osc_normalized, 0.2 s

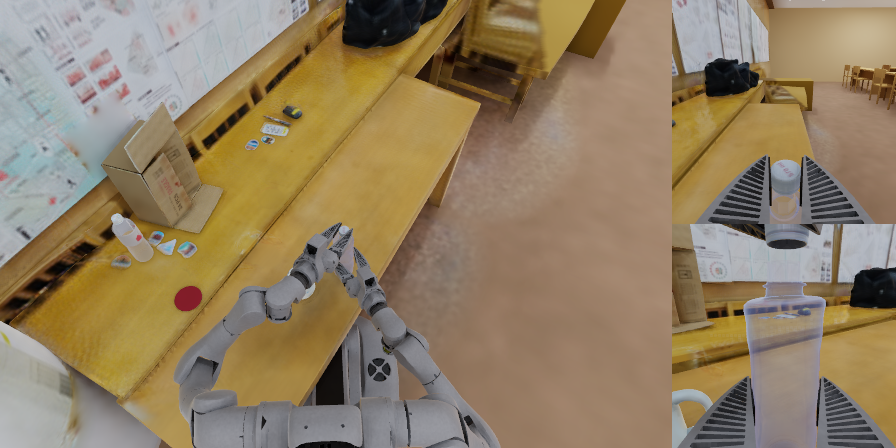R 562 -59 113, 90 38 -22, 39 -92 0, 71. L 564 -60 263, 81 -53 -26, -54 -84 0, 33. Camera -131 -22 1304, 57 -1 -82, -3 -100 -1

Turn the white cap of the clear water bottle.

[0.000, 0.000, 0.004, 0.000, 0.000, 0.000, 0.21, -0.007, 0.003, -0.004, 0.006, -0.002, -0.001, 0.77]
